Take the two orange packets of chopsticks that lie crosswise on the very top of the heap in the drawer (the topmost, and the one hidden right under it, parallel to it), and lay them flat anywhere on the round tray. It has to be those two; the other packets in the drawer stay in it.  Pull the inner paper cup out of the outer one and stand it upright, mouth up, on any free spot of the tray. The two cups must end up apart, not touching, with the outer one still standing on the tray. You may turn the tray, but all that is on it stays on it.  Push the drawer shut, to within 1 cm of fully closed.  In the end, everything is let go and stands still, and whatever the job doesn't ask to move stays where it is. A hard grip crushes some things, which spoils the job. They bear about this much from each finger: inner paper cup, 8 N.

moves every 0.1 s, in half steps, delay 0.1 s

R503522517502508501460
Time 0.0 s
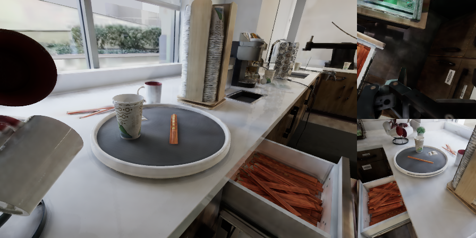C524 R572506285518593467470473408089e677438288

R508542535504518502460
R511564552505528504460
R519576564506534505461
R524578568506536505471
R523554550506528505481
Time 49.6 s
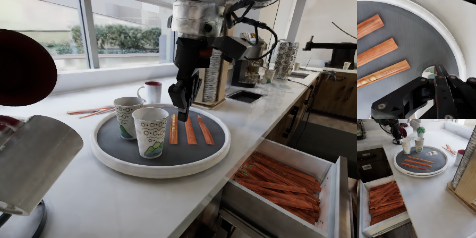C524 R509543338493600507457503410000e623438305

R575520466496506485500
R579520466497506483500
R588524461495508482500
R571518465496506485500
R572518463496506485500
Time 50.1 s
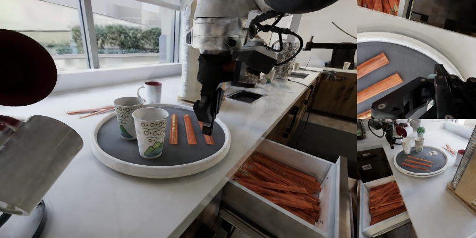C524 R523549333503600505454506412000e628436303

R575518462496506485500
R583522459495508482500
R569516466496506485500
R570516464496506485500
R573516461496508485500
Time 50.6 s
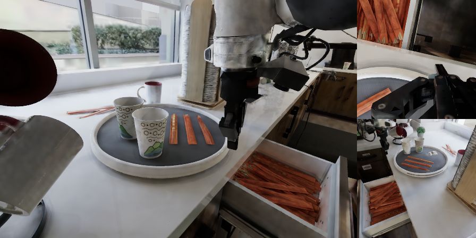C524 R537554328512599504451509414000e633435301

R582518456494508484500
R566514462495506487500
R569514461493508486500
R572514458493508486500
R579518453492510483500
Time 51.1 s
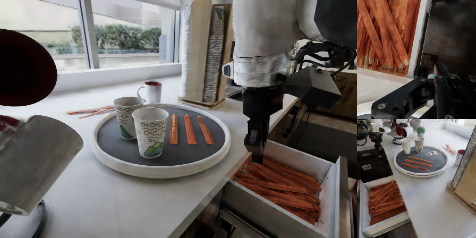C524 R551559324521598503448513416000e638434299

R563512459492508488500
R564512457492508488500
R568512457493508486500
R576514454492510483500
R561510458492508488500
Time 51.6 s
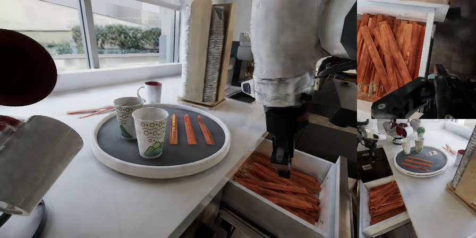C524 R565565319530595500446517418000e641433298

R561510458492508488500
R567512456492508488500
R575514453493510486500
R559508459494508489500
R561510458495508487500
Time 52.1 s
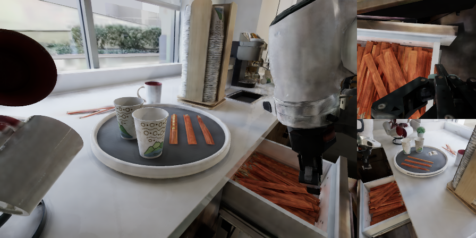C524 R579570314538592496444520420000e644433296

R564512457495508487500
R572518454493510486500
R553512461494508489500
R550520464493508490500
R547530465494508493500
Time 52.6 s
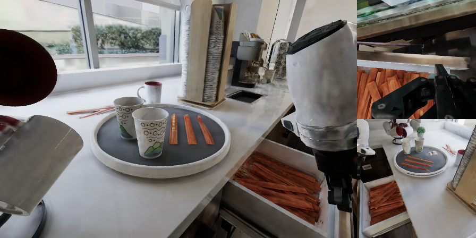C524 R593576309546589494442524422000e646433295

R552540464494508493500
R546552468495506496500
R533554471
R521552474
R511546476
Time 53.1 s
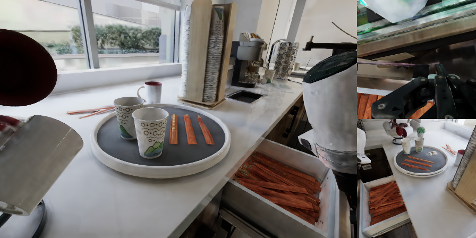C524 R604583306549587492441526423000e646433295

R501536478
R496530480
R493526481
R491524482
R490522484
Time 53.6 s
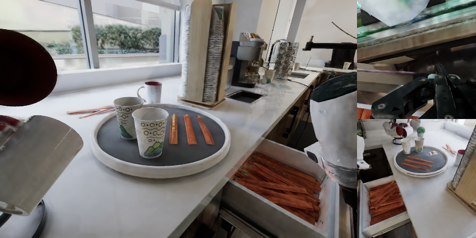C524 R609590305549587491441526423000e641433297

R490520484
R490520484
R489518486
R486514487
R482510487
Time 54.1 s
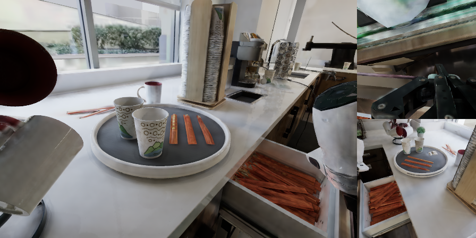C524 R611593304549587491441525423000e638434298

R481506489
R479504488
R478502490
R478502490
R480502491
R482502492
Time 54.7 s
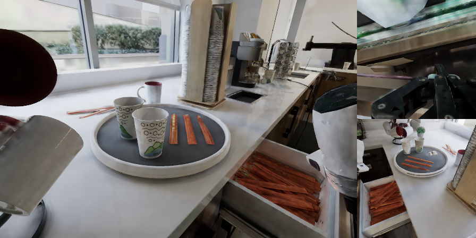C524 R610594303549587491441525423000e637434298

R489502495
R495500497
hold
hold
R502496501
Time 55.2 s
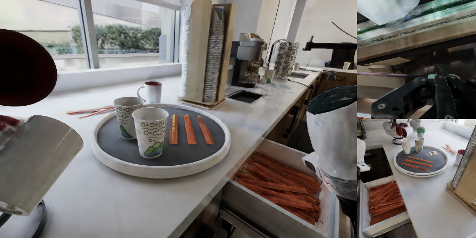C524 R608594302549587490440525424000e634435299

R504496502
R504496502
R504496502
R504496502
R504496502
R502496501
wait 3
R490496513501500503500
R479494521500500504500
R470494532501500507500
R465494539500498509500
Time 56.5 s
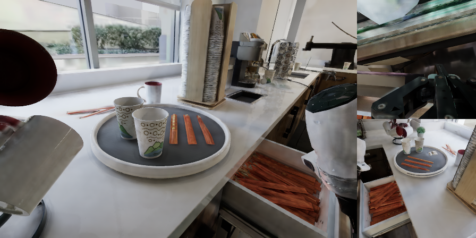C524 R607594303548587489440524424000e635434299

R453498553501498518500
R445500563503498528500
R428504575505498537500
R412504590508498545500
R412502590508498545500
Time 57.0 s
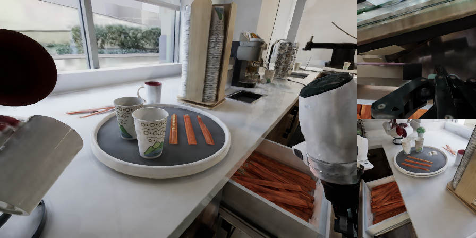C524 R599593308539591489437518425000e636434300

R412502591512496545500
R414500590514496546500
R425502582514496542500
R426502580516496541500
R426504580518496541500
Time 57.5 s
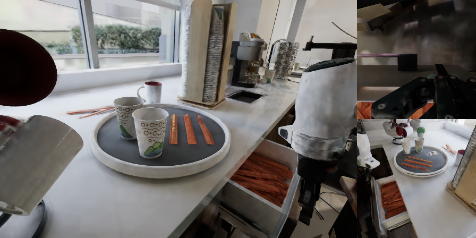C524 R585593320517598493433506426000e637434301

R433506575516496536500
R429508577518496537500
R426510580520496538500
R433510573519496535500
R429510577521496536500
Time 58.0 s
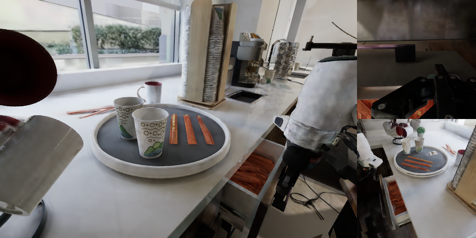C524 R573592331495600502433498426000e635435304

R425510582522496539500
R432510572520496533500
R431510569521496532500
R435512565518496528500
R439512560517496525500
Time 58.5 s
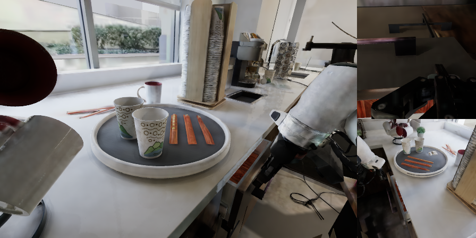C524 R562592342472595514434492426000e625438310

R444512554517496521500
R455512545512496517500
R462512540512496512500
R466512535508496510500
R471510533509496509500
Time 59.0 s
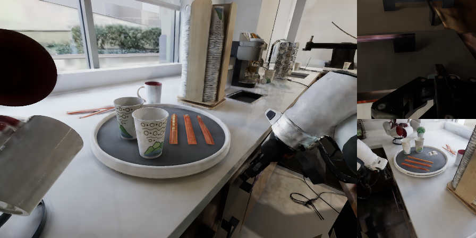C524 R555592348463591520434490425000e617442314

R472510531507496508500
R472510531507494508500
R472510531507494508500
R473510529507494508500
R477510527508496506500
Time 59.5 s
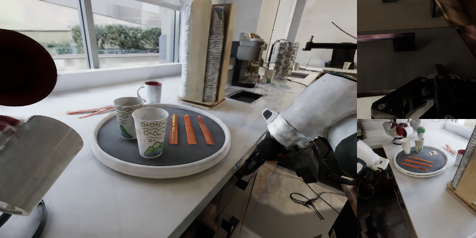C524 R552592350460589522434489425000e615444315

R479508526506496505500
R479508526506496505500
R479506526506496505500
R479506526506496505500
R479506526506496505500
R479504526506496505500
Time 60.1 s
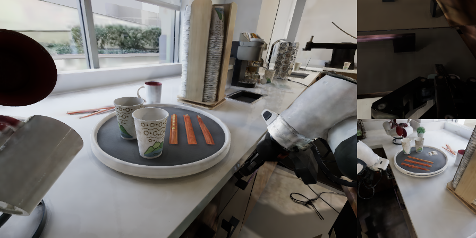C524 R552593350460589522435490425000e614444315

R479502526505498504500
R479498526505498504500
R478496525505498504500
R478494525504498506500
R478494525504498506500
R478494525504498506500
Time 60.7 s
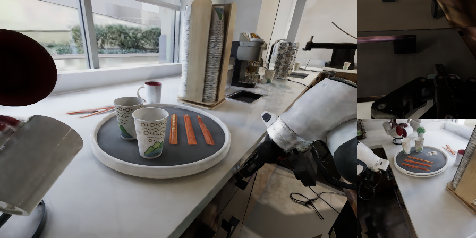C524 R552594350460589522436490424000e612445316

R478494525504500506500
R492482512
R506470501503500503500
R518442491497500492540
R531414481491500481540
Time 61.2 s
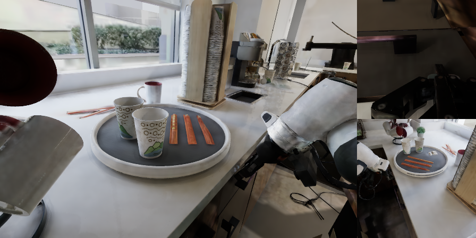C524 R552594350460589522436490424001e614444315

R539386472486500469540
R543366458480500462540
R552366454479498459539e697442388
R569376461481500456530
R567402465485502462521
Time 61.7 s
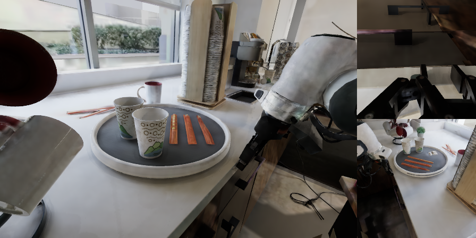C524 R553580348474596514435493424039e633435306

R559430468486502467512
R548466472491502476500
R539492478494502484500
R533508482496502489500
R532512484498502490500
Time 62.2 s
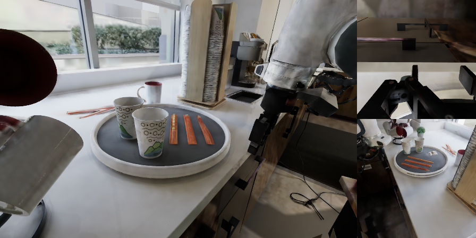C524 R558565345489599507435498424060e649433296

R529512485498502490500
R529512485498502490500
R524510487499502493500
R518506491
R513502495
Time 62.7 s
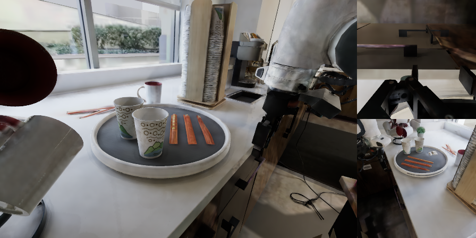C524 R560566344493600505435499424060e649433296

R508500497
R504496500
R502496501
R502496501
hold
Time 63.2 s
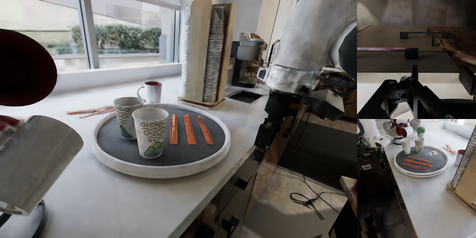C524 R561566343494600506434500425060e649433295

hold
hold
hold
hold
hold
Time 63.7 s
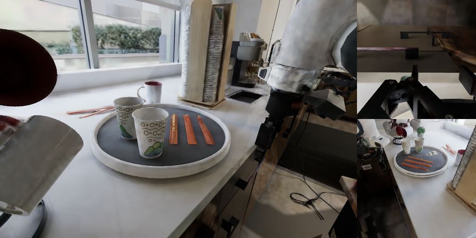C524 R562566343494600506434500425060e650433295

hold
hold
hold
hold
hold
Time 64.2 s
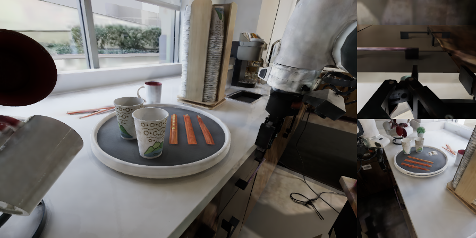C524 R562566343494600506434500425060e650433295

hold
hold
hold
hold
hold
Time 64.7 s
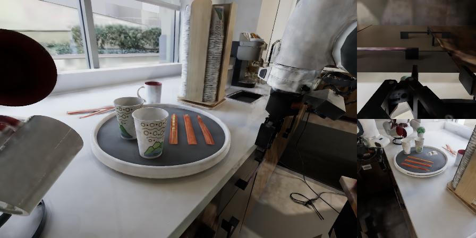C524 R562566343494600506434500425060e650433295

done
